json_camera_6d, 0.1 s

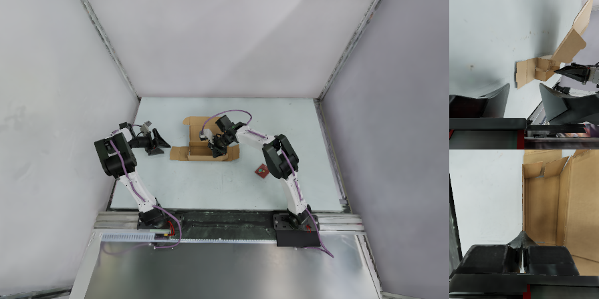R -54 30 1057, -67 46 58, 2 -77 64, 2. L -319 -7 1084, 69 -2 72, 65 -41 -64, 71. Camera 985, -1 -50 -87
{"right": {"position": [-0.054, 0.030, 1.057], "rotation": [-0.742, -0.443, -0.503, 0.024, -0.768, 0.641], "gripper": 0.002}, "left": {"position": [-0.319, -0.007, 1.084], "rotation": [-0.311, -0.913, 0.265, 0.653, -0.408, -0.638], "gripper": 0.071}}

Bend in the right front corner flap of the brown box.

{"right": {"position": [-0.052, 0.015, 1.050], "rotation": [-0.721, -0.472, -0.506, 0.044, -0.761, 0.647], "gripper": 0.000}, "left": {"position": [-0.309, -0.004, 1.069], "rotation": [-0.304, -0.916, 0.262, 0.600, -0.398, -0.694], "gripper": 0.071}}
